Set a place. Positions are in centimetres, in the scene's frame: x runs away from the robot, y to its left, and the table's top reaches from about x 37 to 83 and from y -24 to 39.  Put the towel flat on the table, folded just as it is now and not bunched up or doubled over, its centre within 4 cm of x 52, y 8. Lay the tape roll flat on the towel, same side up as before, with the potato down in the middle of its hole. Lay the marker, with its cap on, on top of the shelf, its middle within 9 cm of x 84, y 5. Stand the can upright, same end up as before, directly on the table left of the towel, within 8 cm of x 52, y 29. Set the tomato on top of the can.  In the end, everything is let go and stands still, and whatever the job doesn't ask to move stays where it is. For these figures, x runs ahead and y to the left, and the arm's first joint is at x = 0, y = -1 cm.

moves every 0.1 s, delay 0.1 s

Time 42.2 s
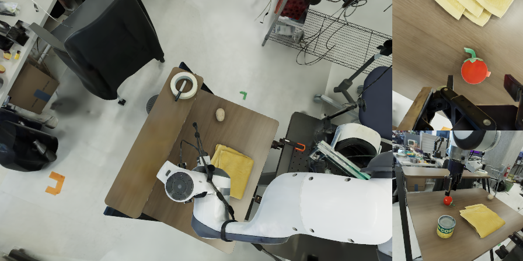C577 R489721247501600501518501402076e588591235

R492509498
R494507498
R496504499
R498501500
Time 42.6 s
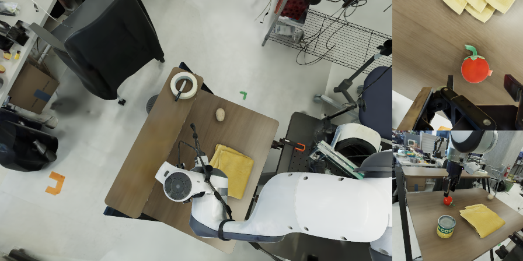C577 R488724247501600501521500402076e587593235

hold
R501497499
R502498499
R502498498
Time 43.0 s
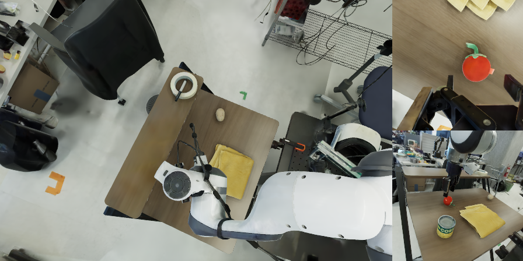C577 R487724247500600500521500402076e587594235

R502498499
R502498499
R502498499
R502498499
R502498499
R502498499
R502498499
R503499499
R503499499
R503500500
R502500500
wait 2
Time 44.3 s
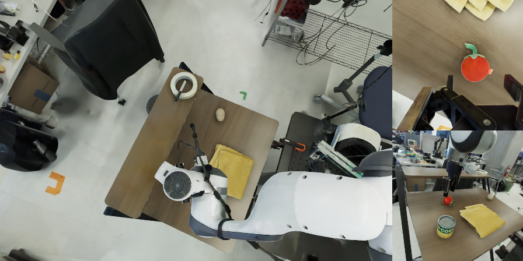C577 R487724246500600500521500402076e587594235

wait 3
R499509500
R499517500
R498522500
R496525500
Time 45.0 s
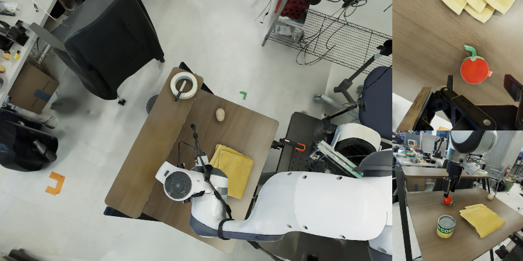C577 R488725246501600500521499402076e587594235

R494524500
R491522500
R489519501
R488518501
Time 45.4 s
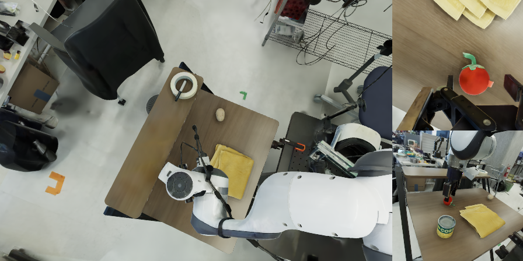C577 R490729246503600500521499402076e587596235

R488517501
R489518501
R488516501
R488513501
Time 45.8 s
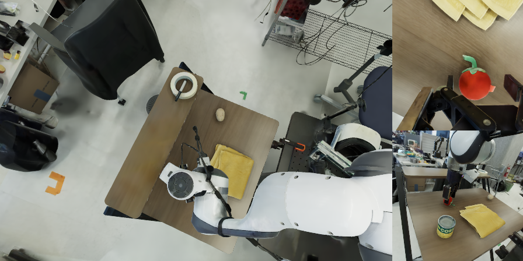C577 R491732246503600500521499402076e586597235

R487510501
R487508501
R487508501
R487508501
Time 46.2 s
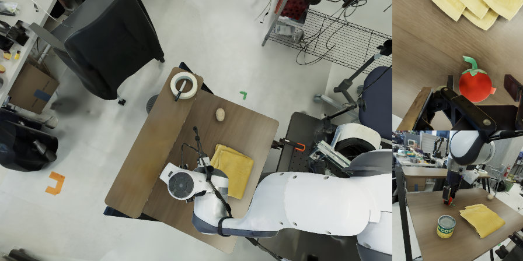C577 R491733246503600500521499402076e586598235

R489508501
R493507501
R496504500
R498501500
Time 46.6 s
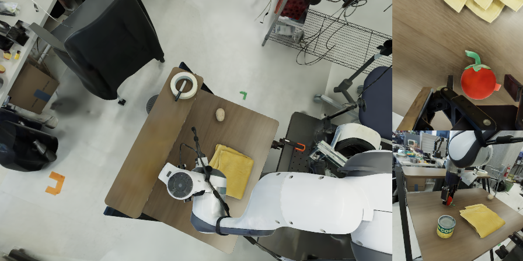C577 R488735246500600500521500402076e585601235

hold
R500497500
R502498500
R503498500
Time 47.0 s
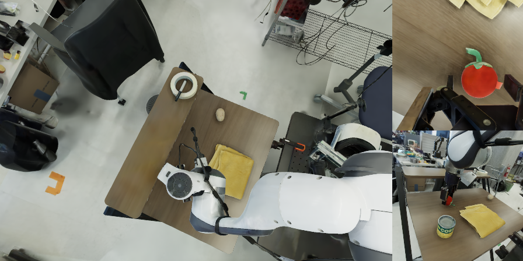C577 R487735246500600500521500402076e585602235

R503499500
R503499500
R503499500
R503499501
R503499501
R503499501
R503499500
R503499500
R503498500
R502498500
R501498500
R501498500
R501498500
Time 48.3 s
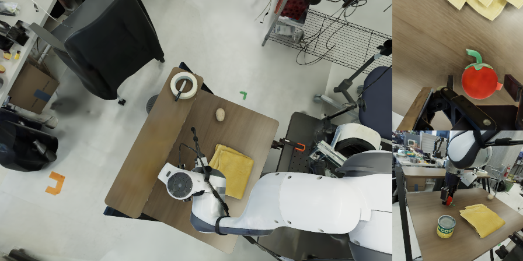C577 R488735246500600500521500402076e585602235

hold
hold
hold
R500500500500500499460
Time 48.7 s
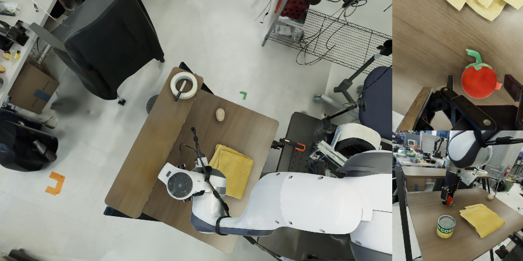C577 R488735246500600500521500402076e585601235

R500501500500500500460
R499500500500500500460
R499500500500500500460
R499500500500500500460
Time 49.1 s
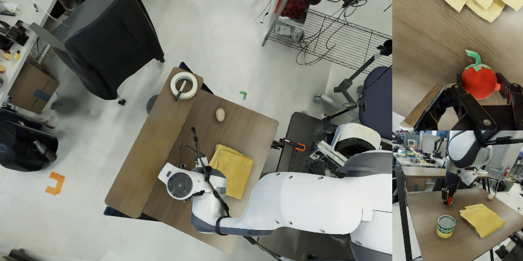C577 R488735246501600500521500402048e585601235

R499500500500500500460
R499500500500500500461
R499500500500500500461
R499500500500500500461
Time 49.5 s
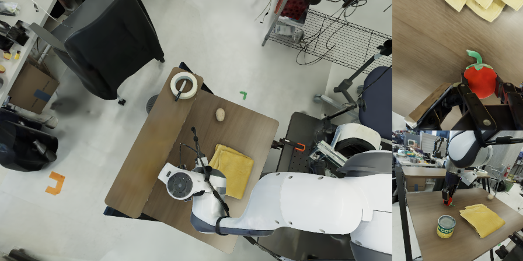C577 R488735246501600500521500402039e585601235

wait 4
R500489499500499500490
R501478497500498500490
R510468485500492500490
R521462473500487500490
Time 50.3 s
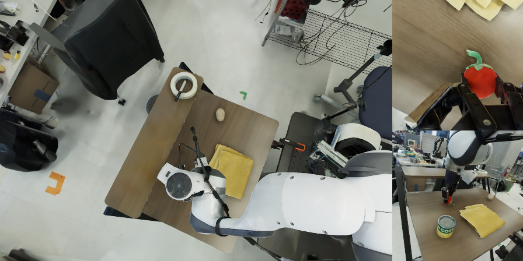C577 R487732246500600500521500402039e586599235

R532465464500483499490
R537469461500482499490
R538474462500482500490
R538478464500482501490
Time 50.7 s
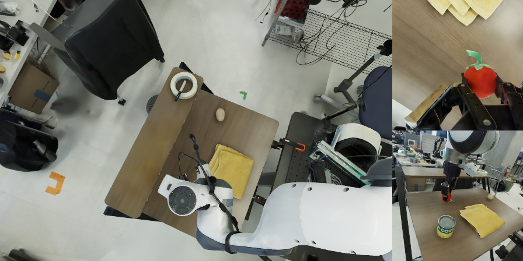C577 R492723236502600500533499406039e589589232

R537481465500482502490
R536482466500482502490
R536484465500482502490
R535485464500482502490
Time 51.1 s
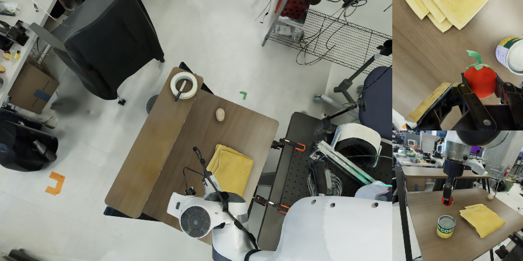C577 R501717224503600500547499412039e594579228

R533487465500483503490
R524490475500487503490
R521495479500488503490
R518499482500488503490
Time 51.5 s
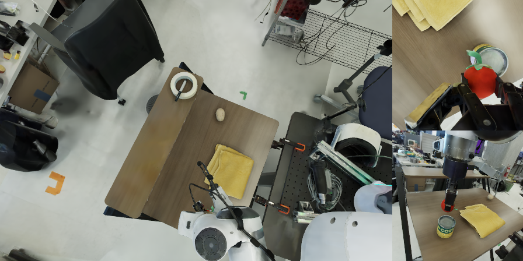C577 R510714214503600500557498418039e598573225

R516501483499489503490
R513501486499490503490
R508505491499492503490
R504507496500494503490
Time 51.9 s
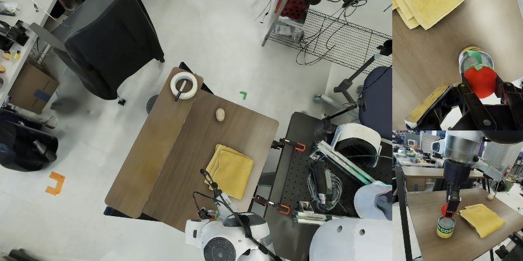C577 R514715210503600500563498422039e599571224

R501509498500495503490
R499510498500495503490
R498512498500496503490
R497514498500496503490
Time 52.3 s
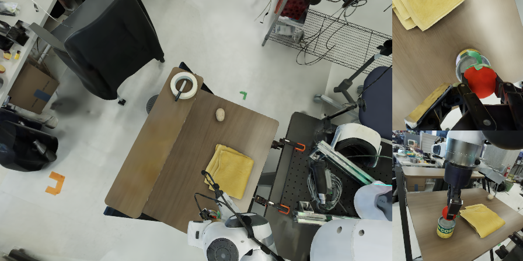C577 R516716209503600500564498423039e599571224

R496515498499496503490
R496513498500496503490
R495510498500496503490
R494507499500496503490
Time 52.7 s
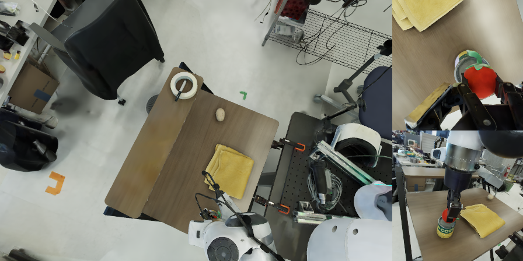C577 R516719209503600500564498423039e598572224

R493505499500496503490
R493504499500496503490
R493504499500496503490
R495505499500497503490
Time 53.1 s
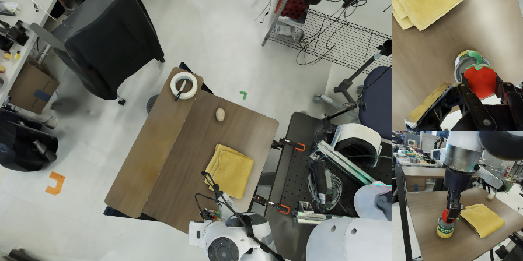C577 R516719209502600500565499424039e598572224

R497504499
R498503500
hold
hold
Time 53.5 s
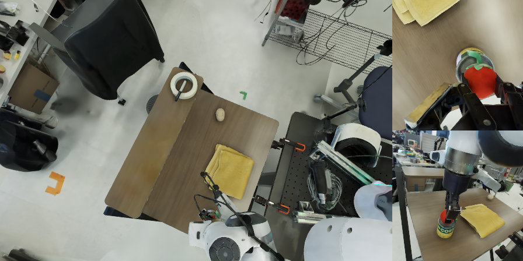C577 R515721209500600500567500426039e597573224

hold
hold
R500498500500500500533
R500498500500500500533
R500498500500500500533
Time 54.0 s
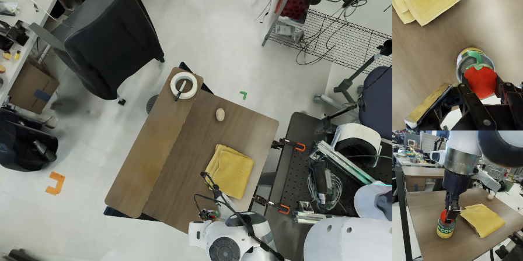C577 R515721209500600500567500426043e597573224

R500498500500500500524
R500498500500500500515
R501498500500500500505
R500486502
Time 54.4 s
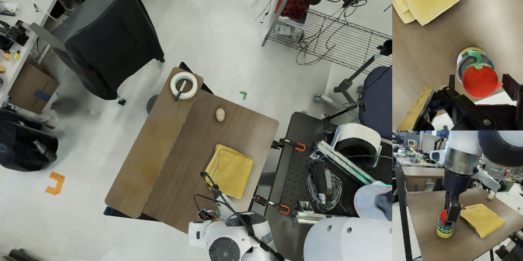C577 R515721209500600500567500426072e597573224

R500474503
R497463520501497501500
R496457537501495501500
R497462549501495501500
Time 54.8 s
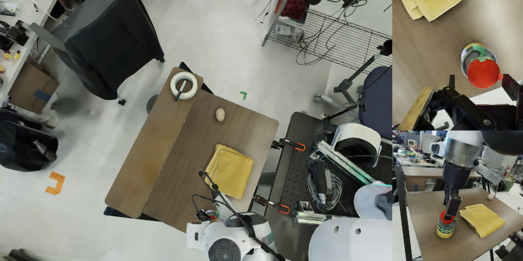C577 R512715210498600501568502427072e599571225

R499470553501495500500
R502478550501495500500
R505486534501496499500
R504488531501496499500
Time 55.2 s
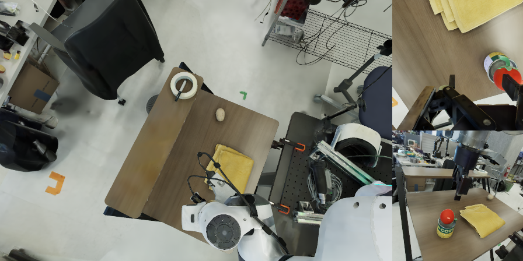C577 R507705226494600502571506430072e603566231

R502488531501496499500
R500487537501495500500
R500489532501496499500
R498489535501496500500
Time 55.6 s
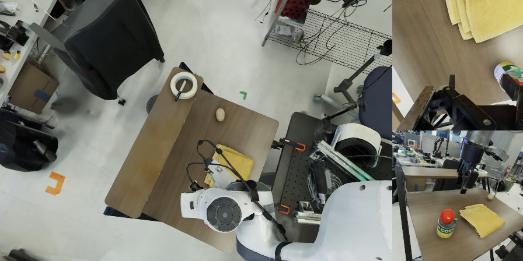C577 R506702236493600504574508433072e604565234

R495489537501496500500
R493488541501496500500
R495490533500497500500
R495491535500496500475
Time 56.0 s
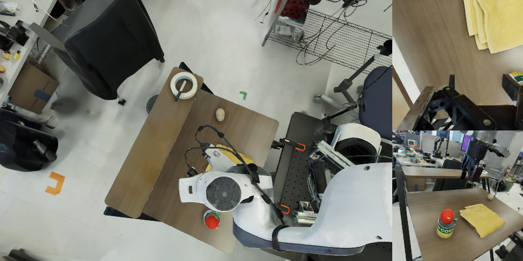C577 R504699248490599505577511437072e605565238

R494492536500496500475
R492491539500495500478
R493494531500496499488
R492495532499496499500
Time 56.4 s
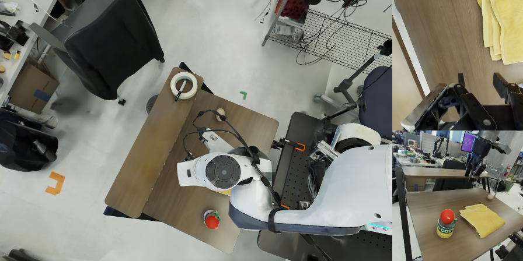C577 R502696260488599506579513440047e606565242

R490497533499496500500
R488497537499496500500
R489500530499497500500
R489500532499497500500
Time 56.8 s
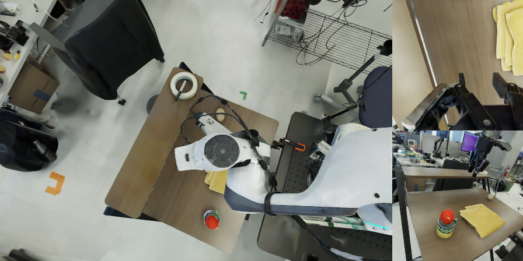C577 R500693272487599508581516444047e607566246

R487500533498496501500
R486499537498495501500
R488500530498497500500
R488501532498497500500
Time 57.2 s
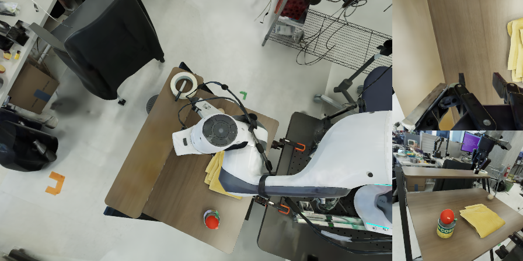C577 R497691283484598509583518447047e606568250

R486501532498496501500
R484500536498495501500
R487501529497497501500
R486501532497497501500
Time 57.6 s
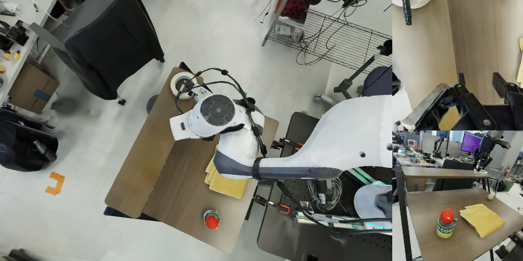C577 R494689295483598510585520451047e606571255

R485501533497497501500
R483501537497496502500
R485502529497497502500
R485503531497497502500
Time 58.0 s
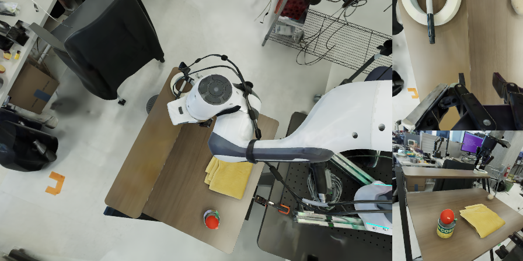C577 R492688306481597511587522455047e605575259

R484503532496496502500
R483502533496496502500
R484502530496497502500
R485503526496497502500
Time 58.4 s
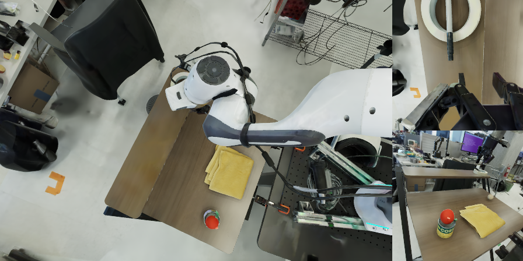C577 R489687317479597512588524459047e604580264

R486504520496498501500
R487505515496498501500
R488505512496499501500
R490505509496499502500
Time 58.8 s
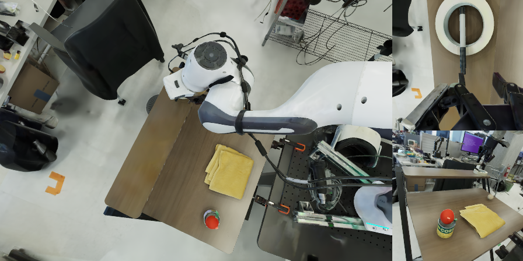C577 R487686325478597512589525461047e603584267

R491505507496499502500
R492505506495499501500
R493504506495499501500
R493504506495499501500
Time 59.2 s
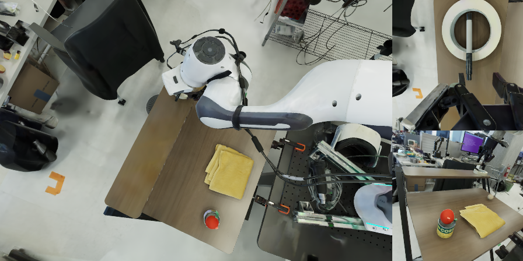C577 R485686329477597512589526463047e602587269

R494504503496499501500
R494505500496500501500
R495505497495500501500
R496505496495500501500
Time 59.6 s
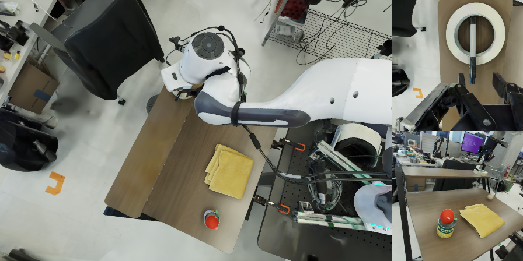C577 R485686331477596512589526463047e602589269

R497505496495500501500
R497505496495500501500
R498504497496500501500
R498503499
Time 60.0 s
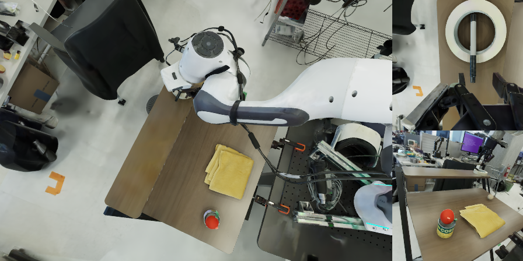C577 R484687330476597509589526463047e602590270

R499501499
hold
hold
hold
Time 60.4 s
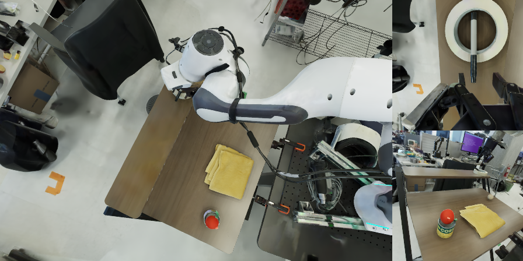C577 R484687330475597508589526462047e602591271

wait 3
R498508502501501499500
R495515503
R493519505501502500500
R491520505
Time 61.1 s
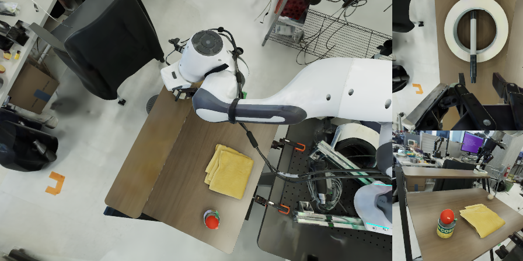C577 R484689330476597507589525462047e601593271

R490518505501503500500
R491512505
R492509504
R494508503
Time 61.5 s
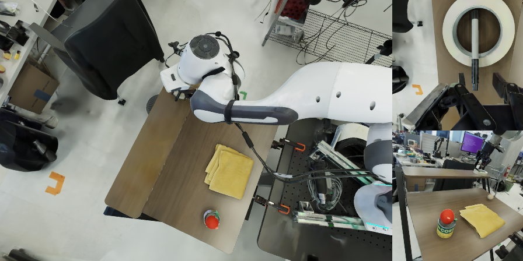C577 R482694331476597506589525461047e600597272

R495509502
R496510502
R497510502
R497507502
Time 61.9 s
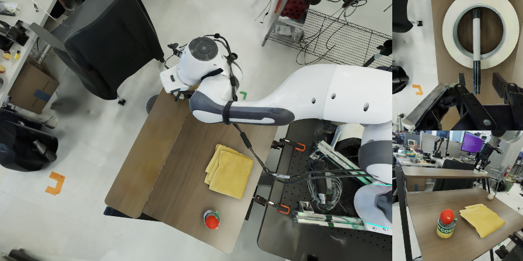C577 R481696331476597506589525461047e599600272

R497504502502502500500
R497502502503502500500
R497501502503502500500
R497501502503502500500
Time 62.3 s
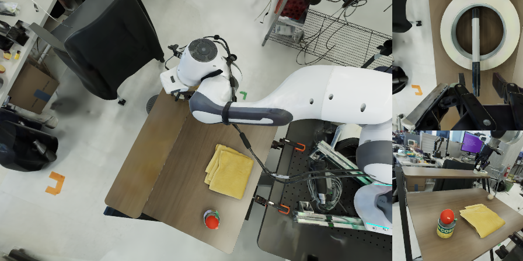C577 R482698330476597506589525461047e599601272

R497501503503502500500
R497500503
R497500502
R498501502
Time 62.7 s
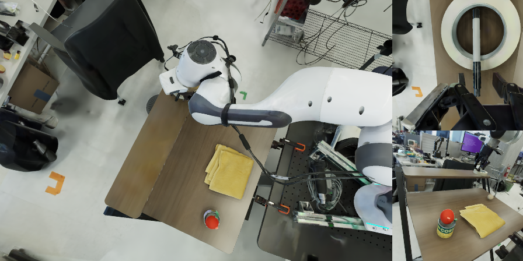C577 R481697331476597508588525461047e599601271

R499501502
R500501502
R500501502
hold
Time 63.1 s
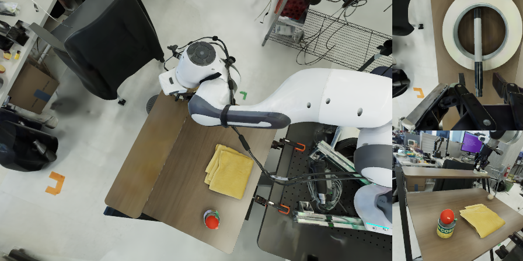C577 R481698331476597509588526460047e598601271

hold
hold
hold
R501499499499500500460
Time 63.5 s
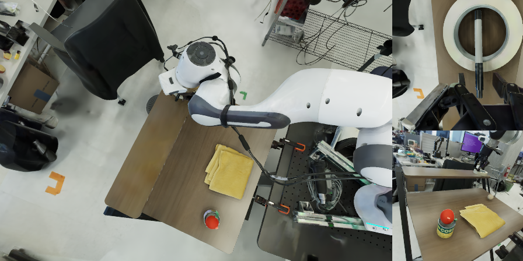C577 R481698331476597509588526460047e598601271

R501499499499500500460
R501500499499500500460
R501500499499500500467
R501500499499500500477
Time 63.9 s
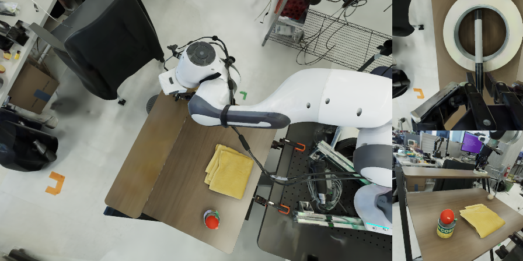C577 R481698331476597509588526460018e598601271

R501500499499500500487
R501500499499500500489
R501500499499500500489
R501500499499500500489
hold
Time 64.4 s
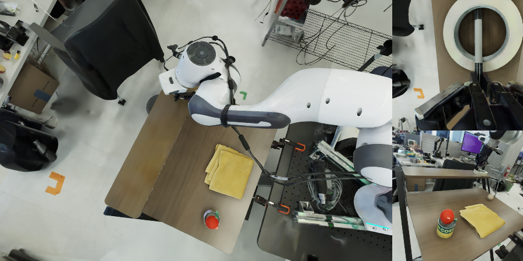C577 R481698331476597509588526460012e598601271

hold
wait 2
R500489497501499499490
R499477495502498499490
R495473482505495498490
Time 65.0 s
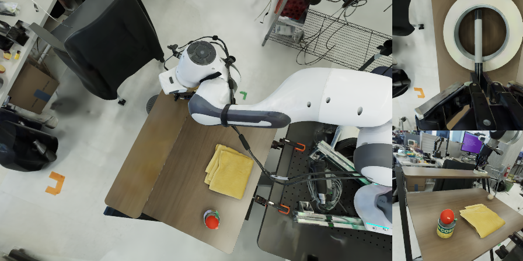C577 R480697331475597509588526460012e598601271

R492472469509493497490
R492476461510492496490
R492484455512493496490
R493490456513493496490
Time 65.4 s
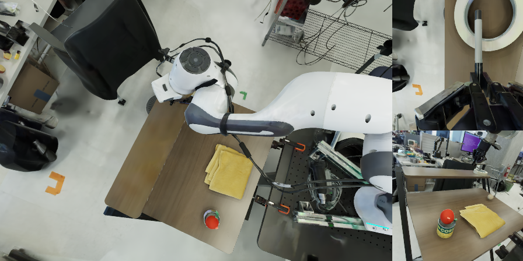C577 R476691323476596512591527467012e597597267

R494494458514493497490
R498495470511495498490
R498498471511495498490
R498500472512494499490
